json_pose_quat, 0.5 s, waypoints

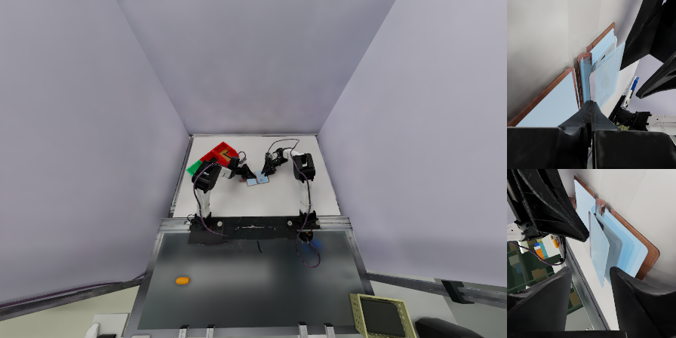R 347 -71 44, -22 87 -44, 9 -43 -90, 44. L 330 -3 25, 17 -86 -49, 12 -47 87, 0. Camera -162 13 954, 51 -1 -86, -1 -100 0
{"right": {"position": [0.347, -0.071, 0.044], "rotation": [0.523, -0.843, -0.099, 0.071], "gripper": 0.044}, "left": {"position": [0.330, -0.003, 0.025], "rotation": [0.504, 0.857, 0.096, 0.043], "gripper": 0.000}}

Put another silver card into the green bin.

{"right": {"position": [0.347, -0.064, 0.048], "rotation": [0.538, -0.833, -0.103, 0.075], "gripper": 0.045}, "left": {"rotation": [0.504, 0.857, 0.095, 0.043]}}
